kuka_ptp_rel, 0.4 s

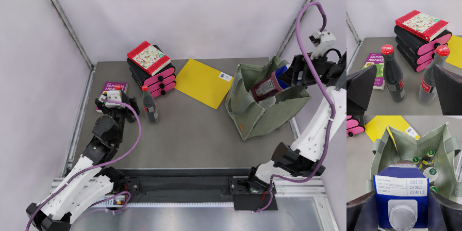R joints -33 86 125 -84 -44 -30, 299 -369 407, 79 33 -51, 32 -94 -10, 59. L joints -33 37 36 4 -33 3, 283 238 308, 100 1 5, 1 -100 -2, 85. Camera -172 13 959, 49 3 -87, 0 -100 -4

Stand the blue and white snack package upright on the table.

R: PTP_REL {A1 -0.90, A2 0.74, A3 1.17, A4 0.82, A5 0.18, A6 4.18}
R: GRIP(18.5)
L: PTP_REL {A1 1.16, A2 -0.53, A3 0.68, A4 -0.79, A5 1.20, A6 -0.20}
L: GRIP(86.0)
